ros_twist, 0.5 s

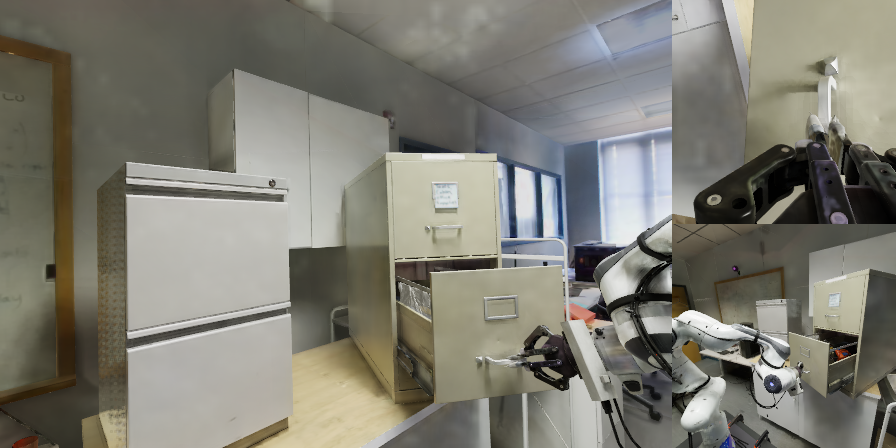R 427 -268 220, 92 10 -37, 38 -19 91, 13. Camera 38 500 533, 81 -58 2, -58 -81 -3

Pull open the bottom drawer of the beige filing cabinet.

twist: {linear: {x: -0.053, y: 0.028, z: 0.002}, angular: {x: 0.00, y: 0.00, z: 0.00}}
gripper: {position: 0.000}
